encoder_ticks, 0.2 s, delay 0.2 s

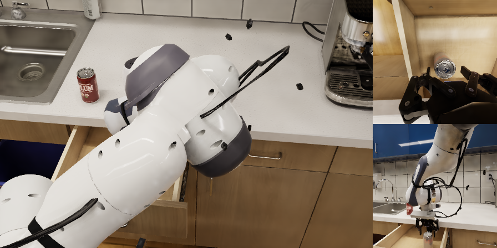R joints 109 -52 -123 -126 -69 135 34, 512 -86 123, 0 0 -100, 3 100 0, 87. Camera -301 -270 1062, 71 6 -70, 8 -100 0
3287,1460,651,613,1258,3583,2440,87

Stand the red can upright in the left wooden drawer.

3150,1571,883,562,1436,3479,2380,87
